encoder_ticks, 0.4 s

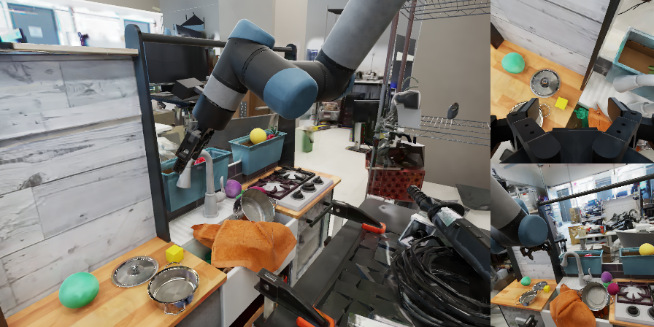R joints -189 -60 117 -172 -72 -34, 643 111 351, 45 24 -86, 49 -87 1, 82. Camera 181 459 550, 61 -72 -34, -76 -65 0
-103,1361,3378,90,1227,1656,82

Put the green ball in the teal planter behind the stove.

56,1579,3221,12,1199,1807,82
